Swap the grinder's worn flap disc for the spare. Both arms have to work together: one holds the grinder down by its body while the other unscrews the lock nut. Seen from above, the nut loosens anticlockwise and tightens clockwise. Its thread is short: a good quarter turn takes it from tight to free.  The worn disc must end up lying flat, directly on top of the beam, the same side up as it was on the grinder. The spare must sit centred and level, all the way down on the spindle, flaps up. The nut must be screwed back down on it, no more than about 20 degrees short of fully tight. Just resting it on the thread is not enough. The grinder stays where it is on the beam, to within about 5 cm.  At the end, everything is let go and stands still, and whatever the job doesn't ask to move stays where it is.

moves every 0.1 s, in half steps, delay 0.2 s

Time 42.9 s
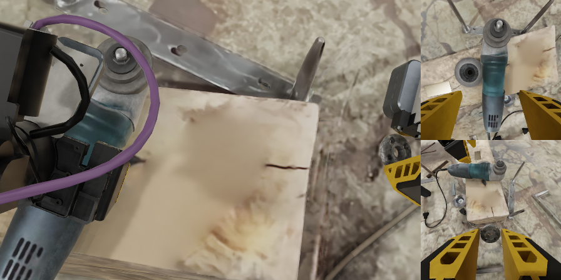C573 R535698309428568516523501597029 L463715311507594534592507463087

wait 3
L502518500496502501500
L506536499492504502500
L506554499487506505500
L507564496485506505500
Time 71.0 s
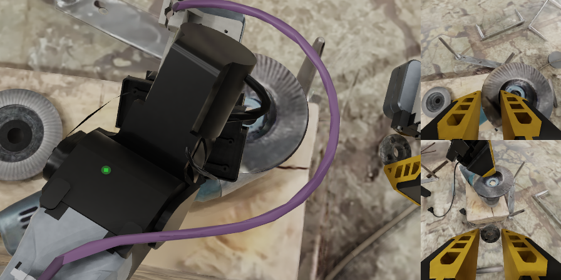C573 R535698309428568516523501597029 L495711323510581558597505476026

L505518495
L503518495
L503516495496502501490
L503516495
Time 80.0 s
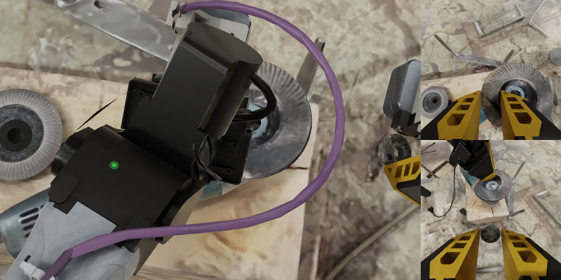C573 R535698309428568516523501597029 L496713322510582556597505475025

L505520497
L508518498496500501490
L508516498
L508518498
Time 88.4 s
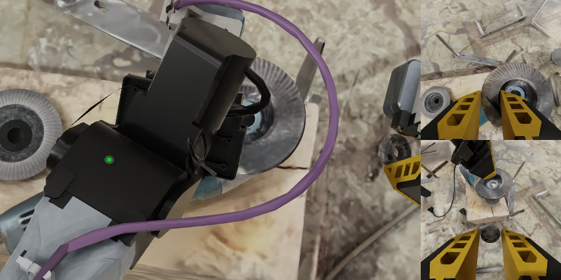C573 R535698309428568516523501597029 L494713323509582556597505476025

L505512493
L505508493
L504506491
L504506491
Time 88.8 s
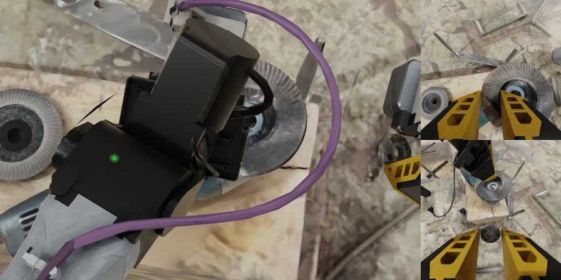C573 R535698309428568516523501597029 L495714323509583555597506476025

L504508491
L505508493
L505510493496502503490
L505510493
L505512493
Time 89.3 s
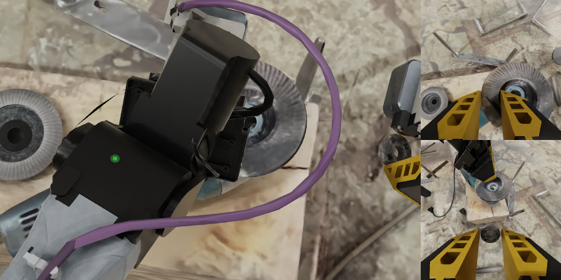C573 R535698309428568516523501597029 L495715323509583555597506476025

L505512493
L505514493
L504516491
L505518493495502503490
L505520493495502503490
L504522491495502503490
L504522491495502503490
L504522491495502503490
L504522491495502503490
L505522493495502503490
L503522493495502503490
L503522493495502503490
L503520493495502503490
L503520493495502503490
L502500498500500500490
L500480500504500497490
L493474504505498497490
L487466507507498494490
L475468516505496495490
L460468523505492495490
L450468527505490497490
L445466530504490497490
L456466524504492497490
L474466514505496497490
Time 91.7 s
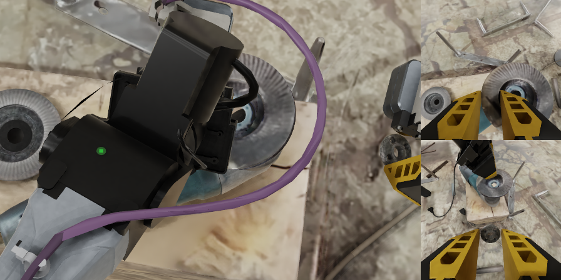C573 R535698309428568516523501597029 L490715325508583555598504479025

L487466507
L493466506
L493466506
L498466502506502499490
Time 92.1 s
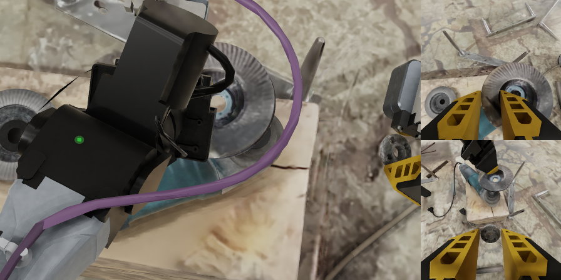C573 R535698309428568516523501597029 L488715327507583555598505481025

L502466500506504499490
L507468496506504499490
L511466496505504497490
L513468493504504497490
L519466492504506497490
L517466492505504497490
L516466490505504497490
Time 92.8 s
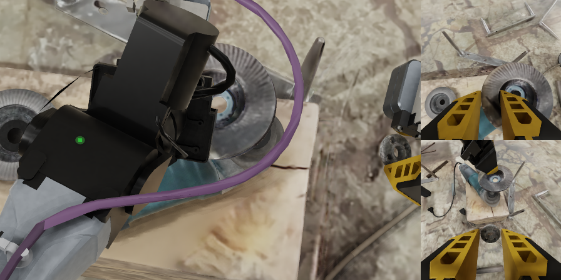C573 R535698309428568516523501597029 L488715326507583555598505480025

L516468490504504497490
L512468491504504497490
L509468494
L504468497
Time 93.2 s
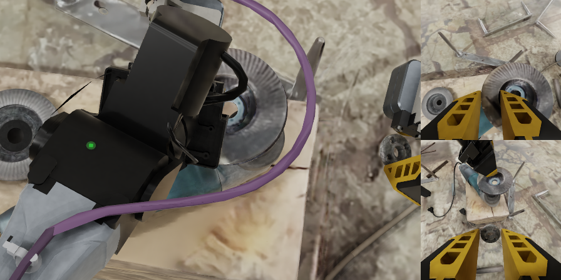C573 R535698309428568516523501597029 L491715325509583555597505478025

L502468498
L502468498
L502468498
L502468498
L502472498
L499478496
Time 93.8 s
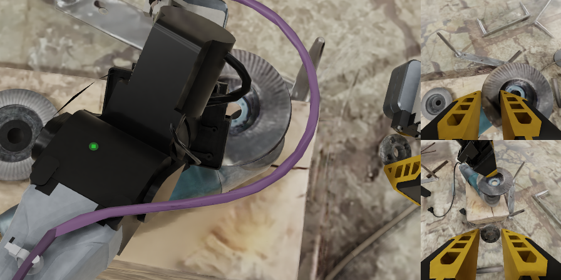C573 R535698309428568516523501597029 L491714325509583555597504477025

L499484496
L499484496
L500484498
L500484498
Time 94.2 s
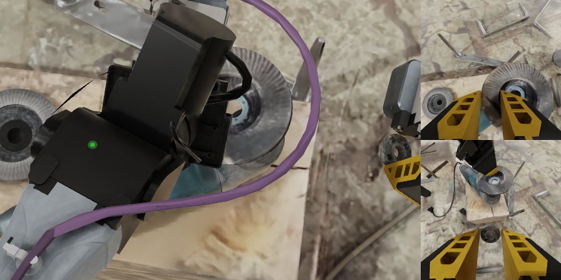C573 R535698309428568516523501597029 L491713325509583555597504477025

L500488500
L500494500
hold
L500504502
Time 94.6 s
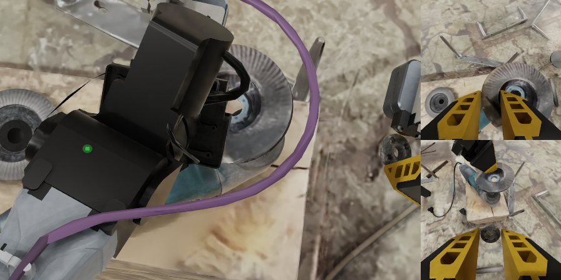C573 R535698309428568516523501597029 L491711325510582556597504477025

L500504502
L500504502
L500504502
L500504502
L500504502
L500504502
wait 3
L507512496498502502490
L515518493
L515520493
L509524496496502503490
L500528500
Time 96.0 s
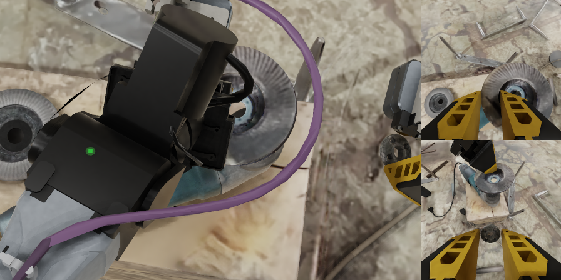C573 R535698309428568516523501597029 L493711324511582556597504476025

L496530503495498503490
L495532503495498503490
L495534503495498503490
L495536503495498505490
L495536503493498506490
L495538503493498506490
L496540503493498506490
L495542503493498506490
L495542503493498506490
L496544503493498506490
L495546503491498506490
L495548503491498506490
L495548503491498506490
L495546503491498506490
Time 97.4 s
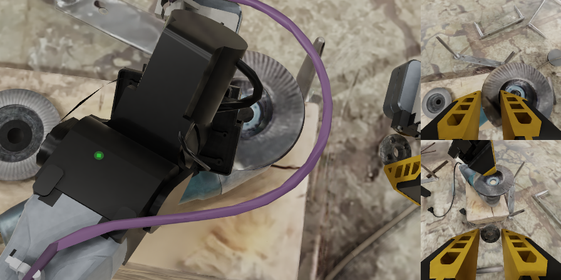C573 R535698309428568516523501597029 L494711323511582555597504475025

L495546503491498506490
L495546503491498506490
L494548501491498506490
L494548501491498506490
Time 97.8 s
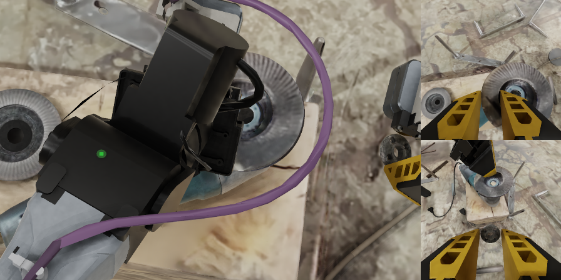C573 R535698309428568516523501597029 L494712324511583555597504474025

L494546501491498506490
L494546501493498506490
L494546501493498506490
L494544501493498506490
L494544501493498506490
L494542501493498506490
L496530501495498503490
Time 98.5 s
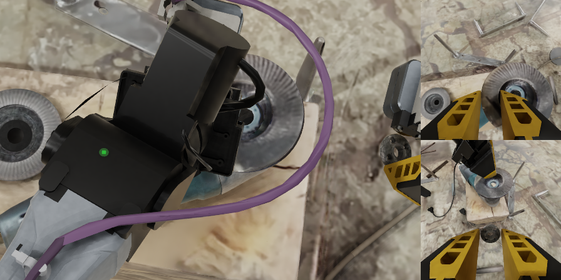C573 R535698309428568516523501597029 L494713324510583554597504474025

L496522499
L496522499
L498502500500500500490
L500480502504500497490
L495472503505498497490
L488466509507498496490
L474466514507494496490
L463466520507492496490
L450466525507490496490
L445466528508488498490
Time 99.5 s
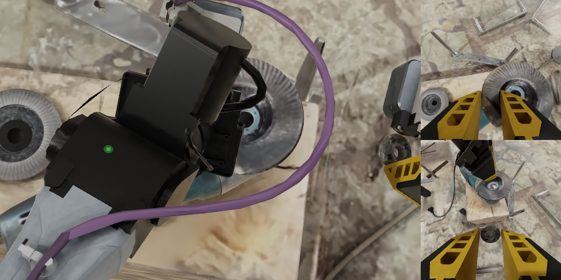C573 R535698309428568516523501597029 L493715324510584553597504475025

L461466518508492498490
L480466510508496498490
L491468504508500498490
L495466503508500498490
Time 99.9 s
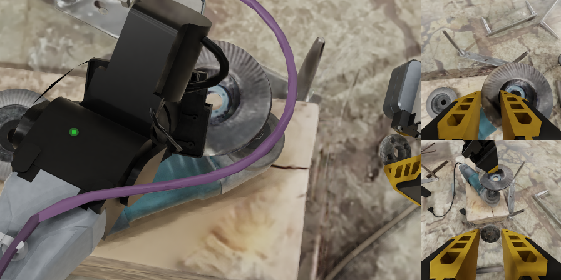C573 R535698309428568516523501597029 L487715327507584554598504480025

L495468503508500498490
L500466500508500498490
L505466497508502498490
L511468494508504498490
L513468493508504498490
L515468493507504496490
L520466490507504496490
L518466490507504496490
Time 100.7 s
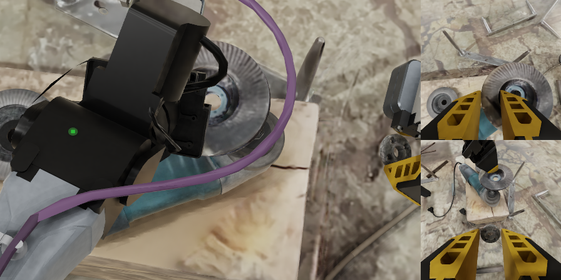C573 R535698309428568516523501597029 L487715327507584554598505480025

L518466490507504496490
L518466490507504496490
L516466490507504496490
L516466490507504496490
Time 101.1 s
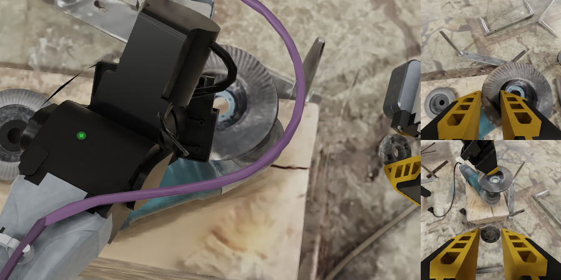C573 R535698309428568516523501597029 L488715326508584554597505478025

L516466490507504496490
L516466490507504496490
L516466490507504496490
L512468491505504497490
L505470497505502497490
L493476504
L491484504
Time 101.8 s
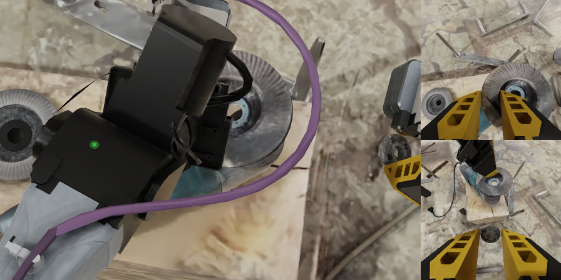C573 R535698309428568516523501597029 L492714325510583554597505476025

L493494504
L496500503
L496502503
L496502503
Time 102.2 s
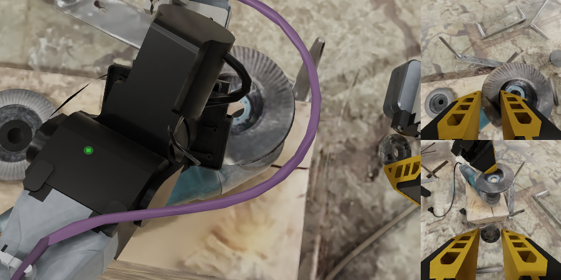C573 R535698309428568516523501597029 L492711325511582556597504475025

L496502503
L496502503
L496502503
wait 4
L509510496498502502490
L515516493496504503490
L517516492
L511522496
L509526496495502503490
L511528496495502503490
L509530496495502503490
L509532496493502504490
L511532496493502504490
L509534496493502504490
L509536496493502504490
L509538496493502504490
L509540496493502504490
L509540496491502504490
L509542496491502506490
L509544496491502506490
L509544496491502506490
L509546496491502506490
L509548496491502506490
L509550496489502506490
L509550496489502506490
L509552496489502506490
L509552494489502506490
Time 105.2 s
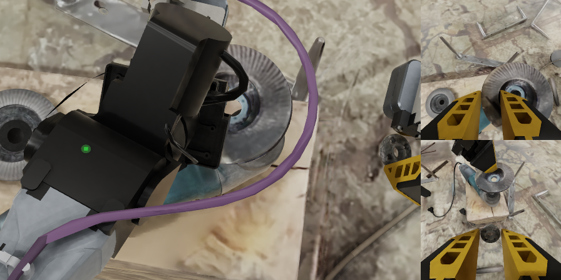C573 R535698309428568516523501597029 L491711325510582556597504476025

L509548494491502506490
L509548494491502506490
L509548494491502506490
L509548494491502506490
L509548494491502506490
L509542494491502504490
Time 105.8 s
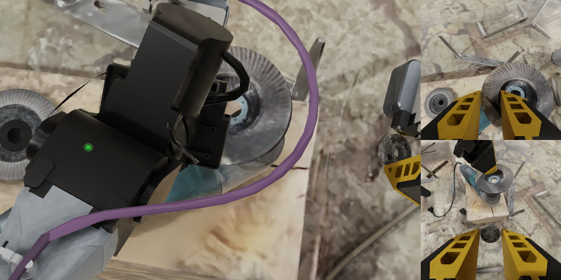C573 R535698309428568516523501597029 L491712325510583555597505475025

L507528494495502503490
L505524495495500503490
L505522495495500503490
L505522495
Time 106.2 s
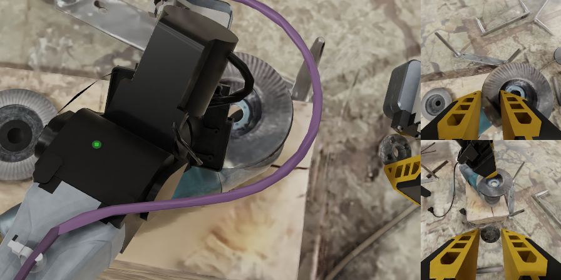C573 R535698309428568516523501597029 L492715325509584554597505475025

L502500498500500500490
L500480500504500497490
L493472506505498497490
L487466507507498496490
L474468514505494497490
L459468521505492497490
L450468525505490497490
L441468529505488497490
L448468525505490497490
L468466515505494497490
L485468507505498497490
L491468506505498497490
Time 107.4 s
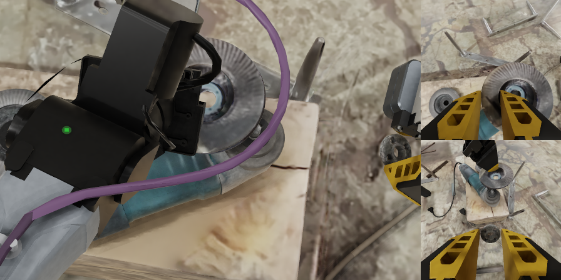C573 R535698309428568516523501597029 L485715328507584554598505480025

L491468506505498497490
L496468503505500497490
L502468500505502497490
L507468496505502497490
L513468495505504497490
L509468496505502497490
L511468494505504497490
L517468492505504497490
L517468492505504497490
L518468490505504497490
L518468490505504497490
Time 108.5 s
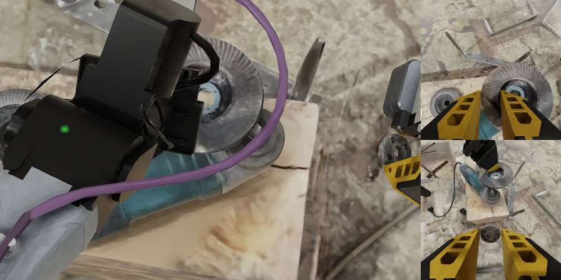C573 R535698309428568516523501597029 L485715328507584554598506479025

L515468493505504497490
L511468494505502495490
L507468496505502497490
L505468497505502497490
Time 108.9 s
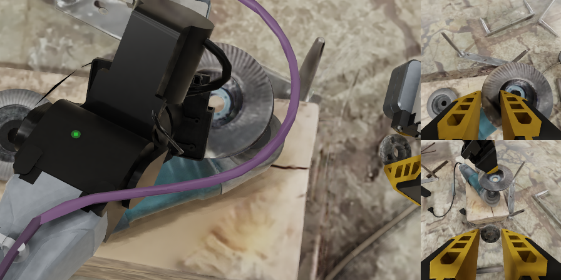C573 R535698309428568516523501597029 L488715327508584554597506477025

L505468497505502497490
L505468497505502497490
L504470497505500497490
L504470497505500497490
L502472498505500497490
L500476500
L500484500
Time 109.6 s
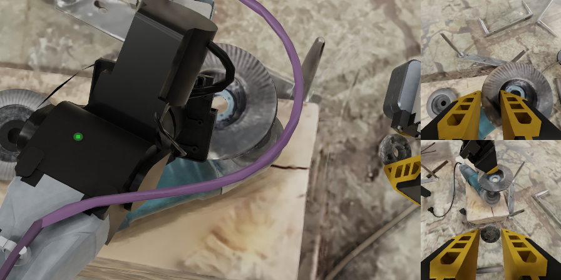C573 R535698309428568516523501597029 L488713326509583555597505477025

hold
L498506498
L498508498
L498508498
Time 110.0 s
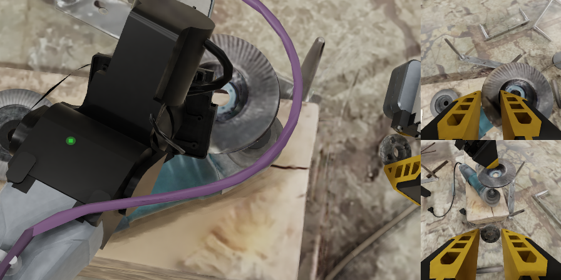C573 R535698309428568516523501597029 L489710327510582557597505477025

L498508498
L498508498
L498508498
L498506498
L500506498
L498506498
L498506498
L500506498
L500506498
L498506500
L498506500
L509506494498502500490
L520506490498506500490
L530506486498508500490
L535506482498508500490
L533510483498508500490
L528516486496506501490
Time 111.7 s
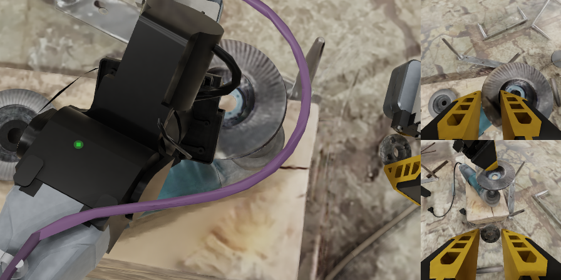C573 R535698309428568516523501597029 L492710325511582556596505474025

L523520491496506501490
L515520495
L510524498494502501490
L508530498495502503490
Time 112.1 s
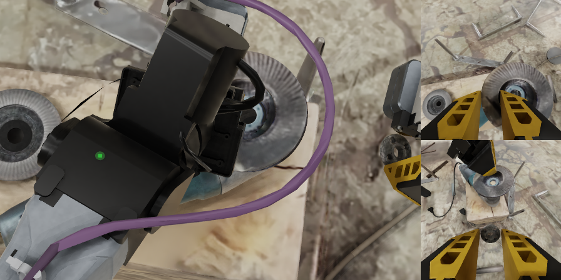C573 R535698309428568516523501597029 L495710323513582556596505471025

L508532498495502503490
L508532498493502504490
L506534499493502504490
L506536499493502504490
L506538501493502504490
L506540501493502504490
L506542501493500504490
L506544501491500504490
L506544501491502504490
L506544501493502504490
L506542501493502504490
L506540501493502504490
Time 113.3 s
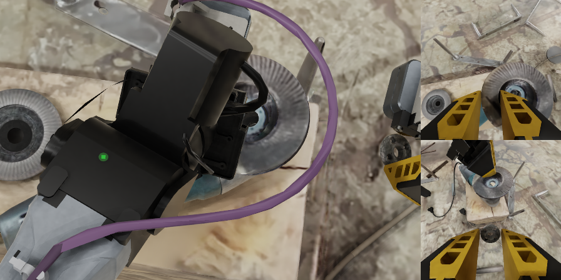C573 R535698309428568516523501597029 L495711323513582555596505471025

L506540501493500504490
L506534501493500504490
L506522501
L504508499
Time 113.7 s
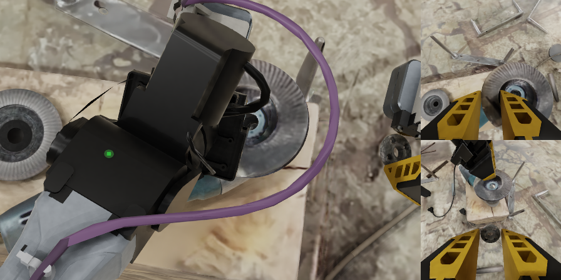C573 R535698309428568516523501597029 L495715323511584553595506471025

hold
L498496502
L498492502
L498492502
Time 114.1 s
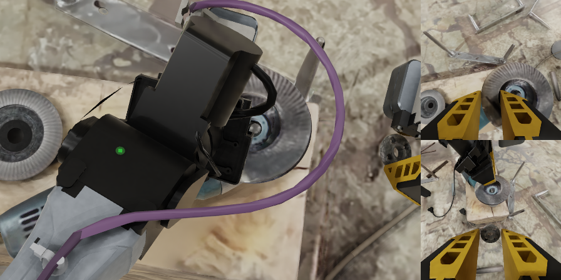C573 R535698309428568516523501597029 L496717323511585552595506470025

L498492502
L498492502
L498492502
L500492502
L501492504
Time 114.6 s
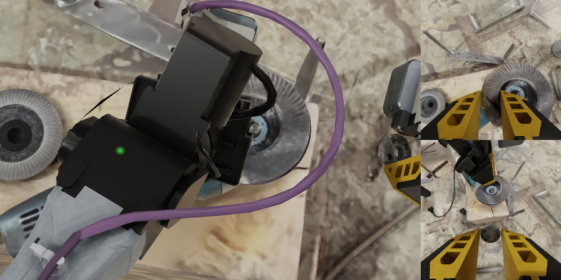C573 R535698309428568516523501597029 L496717322511585551595506470025

L500492502
L500494502
hold
hold
L502500500
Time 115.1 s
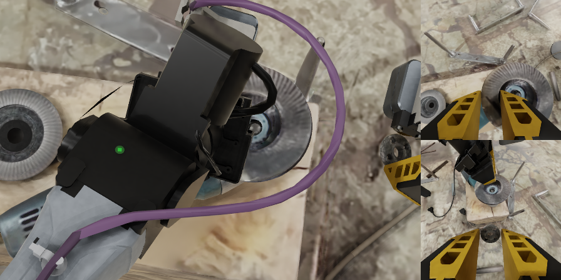C573 R535698309428568516523501597029 L496716323511585552595506470025

L506500499502502498490
L504500499
L504500499
L504502499
L504502499
L504504499500502500490
L504506499
L504508499
L504508499
L504510499
L504512499
L504512499
L504512499
L502512500
L504512499
L504512499
L504506499
L504504501
hold
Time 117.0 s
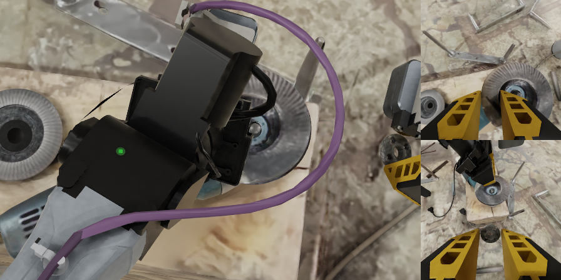C573 R535698309428568516523501597029 L496717322511585551595506470025

hold
hold
hold
hold
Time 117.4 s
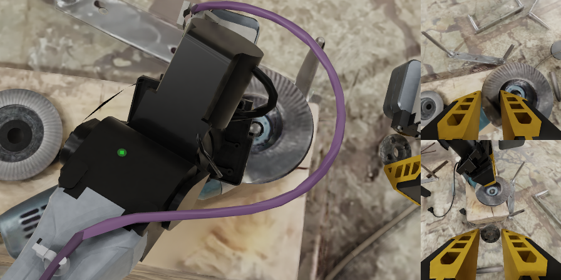C573 R535698309428568516523501597029 L497718323512585552595505470025

L500506500
L498510500
L498512500
L500510500
L500508500
L498506500498500500514
L498506500498500502511
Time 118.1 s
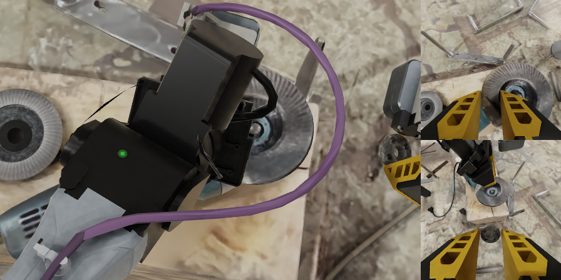C573 R535698309428568516523501597029 L497718323512585552595505470025

L498508500498500502509
L498508500
L498508498
L498506498
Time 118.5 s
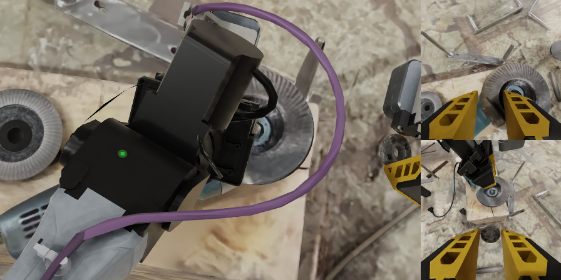C573 R535698309428568516523501597029 L497718323512584552595505470036

L498484500502500500500
L498464500505500497500
L491442498509506496500
L483422495513512493500
L467424489511524496511
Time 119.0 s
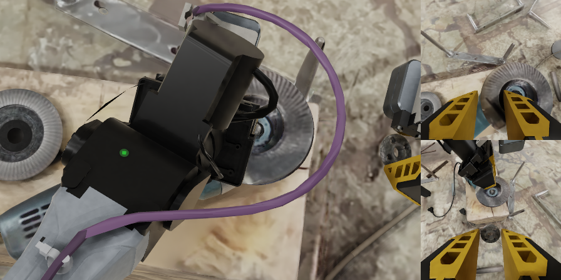C573 R535698309428568516523501597029 L497719323512585552595505469036

L453428479510536498511
L437442474508544500515
L435458473506550501509
L444468465506554501513
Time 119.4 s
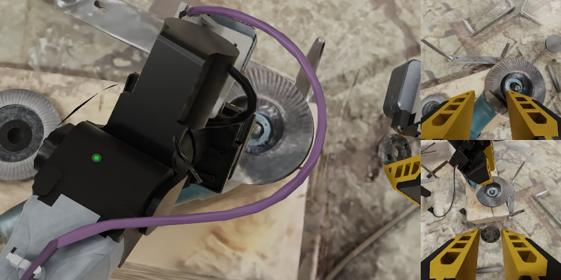C573 R535698309428568516523501597029 L494715321518584551590506458048

L453468459508556498509
L458464454513558495514
L460460453515558493510
L462456453521558492514
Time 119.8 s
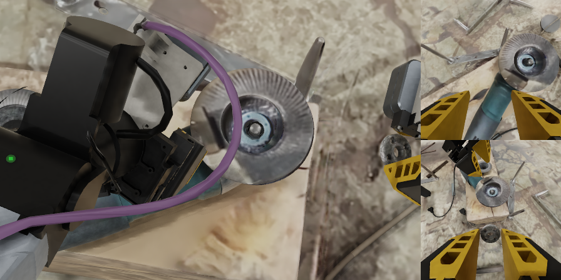C573 R535698309428568516523501597029 L483716318527585545578507438064

L464456454522558489509
L469464451524556489513
L475466456526552486509
L484468461524542487505
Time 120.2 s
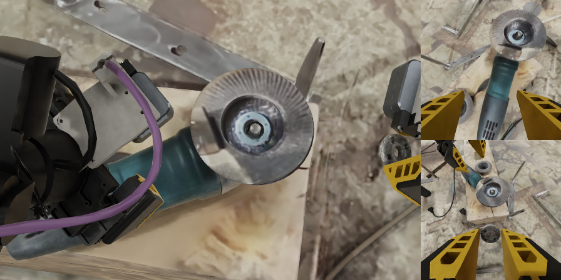C573 R535698309428568516523501597029 L475716311541582539558509419084

L492472473520532488505
L500476480518522488505
L501478485516516488500
L497480486512512491500
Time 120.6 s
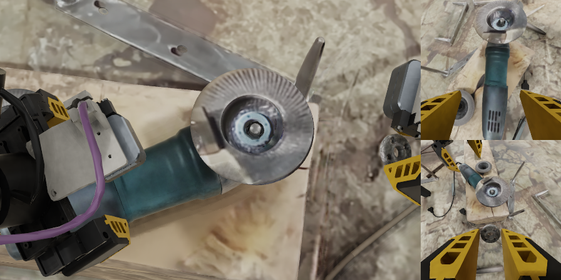C573 R535698309428568516523501597029 L473717308549579536545512412091

L496476491512508491500
L496476491512508491500
L495480487511506492500
L496474489511506492500
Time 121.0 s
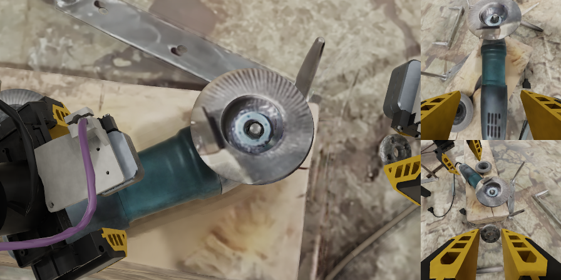C573 R535698309428568516523501597029 L473721307552578535540514410092

L496468493511504492500
L497462495510502490500
L497462495508502490500
L498464492507500492500
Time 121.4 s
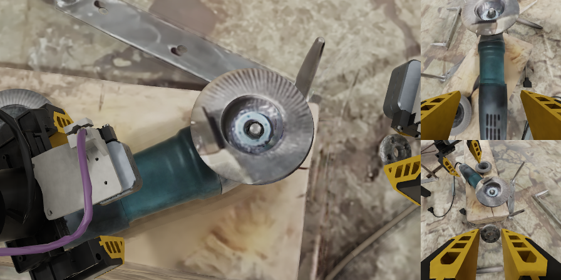C573 R535698309428568516523501597029 L473722306553577535538515409092

L498464492507500492500
L498470492505500493500
L499484494
L499498496
